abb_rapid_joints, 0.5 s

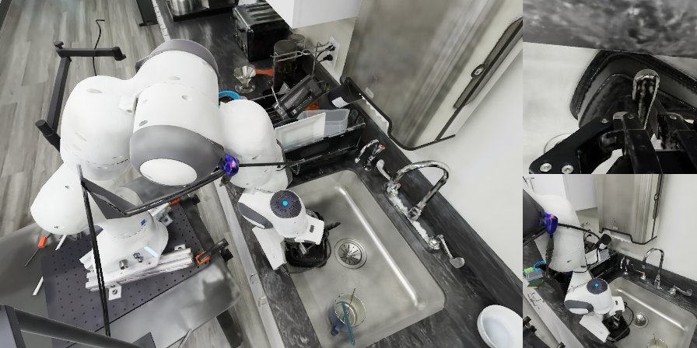R joints -48 36 19 -142 28 187 -58, 418 -233 -46, 22 1 -98, 9 100 3, 18. Camera 120 -489 841, 32 51 -80, 85 -53 0
MoveAbsJ [-47.6,35.7,19.1,-142.2,28.5,187.1,-57.7], vmax, fine, tool0;
g_MoveTo 17.5;

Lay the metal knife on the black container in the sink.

MoveAbsJ [-49.8,42.7,20.7,-139.4,26.9,193.5,-60.1], vmax, fine, tool0;
g_MoveTo 0.0;
